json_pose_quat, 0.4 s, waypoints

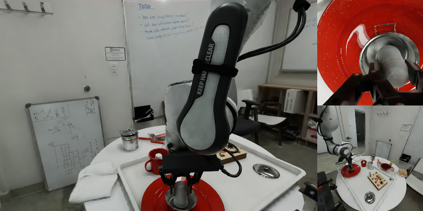R 446 247 68, 0 0 -100, 47 89 0, 39. Camera 122 488 450, 85 -46 -25, -48 -88 -4
{"arm": {"position": [0.446, 0.247, 0.068], "rotation": [0.001, 0.240, 0.971, 0.000], "gripper": 0.039}}

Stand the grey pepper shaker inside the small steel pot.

{"arm": {"position": [0.444, 0.246, 0.070], "rotation": [0.001, 0.239, 0.971, 0.000], "gripper": 0.000}}
